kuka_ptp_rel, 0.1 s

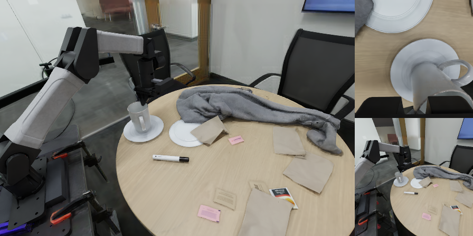R joints 27 151 132 -78 2 87, 400 246 119, -10 -8 -99, -86 -49 13, 5. Camera 239 -413 535, 35 70 -62, 86 -50 -8

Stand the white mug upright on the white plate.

PTP_REL {A1 0.00, A2 -0.27, A3 0.19, A4 -0.37, A5 -0.09, A6 -0.01}
GRIP(40.3)
